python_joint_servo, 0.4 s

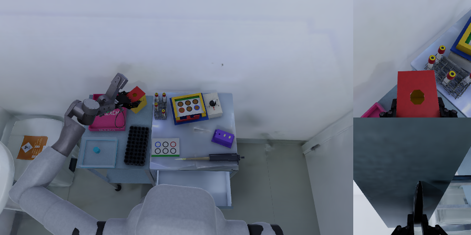R joints -53 17 -21 -78 79 -7 64, 79 -73 -92, 82 58 -2, -2 -1 -100, 11. L joints -55 59 58 -94 -60 42 -19, 563 206 130, 56 -51 -65, -68 -74 0, 57. Camera 30 -1 1134, 40 1 -92, 2 -100 0
right.servo_j([-0.933, 0.290, -0.367, -1.358, 1.372, -0.121, 1.117])
right.gripper.move(0.011)
left.servo_j([-0.956, 1.035, 1.004, -1.646, -1.041, 0.729, -0.324])
left.gripper.move(0.057)

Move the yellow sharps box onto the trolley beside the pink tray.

right.gripper.move(0.000)
left.servo_j([-0.877, 0.979, 0.957, -1.621, -1.023, 0.714, -0.247])
left.gripper.move(0.016)
